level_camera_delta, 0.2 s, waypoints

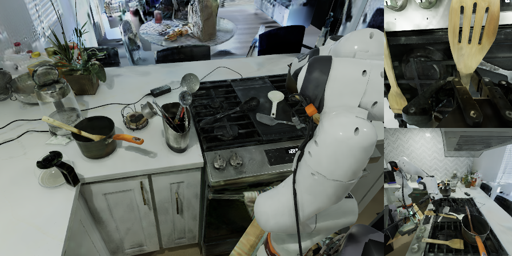R 527 649 870, 10 98 15, -99 11 -7, 26. Camera 769, 0 65 76, 100 0 0

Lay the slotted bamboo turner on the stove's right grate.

R554524516511492498474
